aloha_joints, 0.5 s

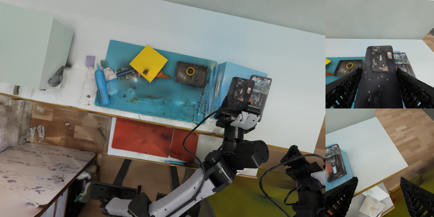R joints -43 110 107 -48 -11 -13, 393 -474 191, 58 -29 -77, -45 -89 -1, 93. L joints -44 136 130 -30 -32 -25, 524 -223 170, 86 -9 -50, -7 -100 6, 75. Camera 532 35 806, -12 -3 -99, 20 -98 1
[-0.764, 2.371, 2.261, -0.517, -0.563, -0.434, 0.80, -0.757, 1.913, 1.869, -0.845, -0.189, -0.225, 0.99]

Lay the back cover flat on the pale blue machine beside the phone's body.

[-0.770, 2.406, 2.256, -0.542, -0.626, -0.457, 0.75, -0.757, 1.913, 1.869, -0.845, -0.189, -0.225, 1.00]
